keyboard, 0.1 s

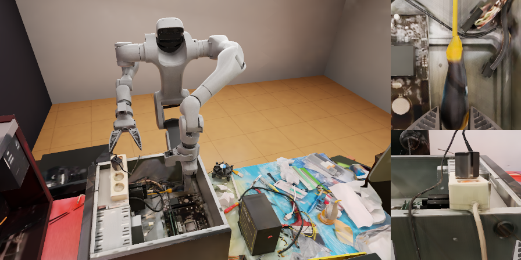R -306 712 889, 18 35 -92, -98 0 -20, 119. L -45 852 806, -8 100 3, -22 -5 97, 29. Base. Camera 896, 0 56 83, 100 0 0

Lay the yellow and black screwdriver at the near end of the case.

L> f2 x29
